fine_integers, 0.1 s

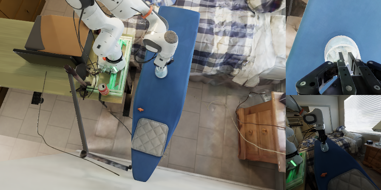R 345 -49 84, -1 2 -100, 93 37 0, 15. Camera 292 -563 1140, -4 27 -96, 99 15 0
34514,-4903,8417,-17515,-25871,-161,1499

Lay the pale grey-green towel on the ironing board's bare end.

34708,-5646,6868,-17271,-26234,-33,1500
